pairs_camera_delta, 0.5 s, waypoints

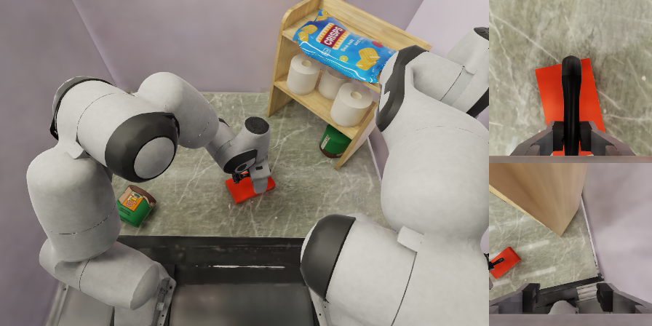R 429 -80 709, -4 51 86, 97 22 -9, 60. L 28 40 977, -3 51 86, 25 83 -49, 15. Camera 952, 3 -51 -86

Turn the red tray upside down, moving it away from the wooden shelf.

R: position x=-1 y=+1 z=-1 rotation rx=+0.2 ry=+0.2 rz=-0.1 grip=-1 | L: position x=-2 y=+21 z=+33 rotation rx=+0.0 ry=+0.0 rz=+0.2 grip=-5
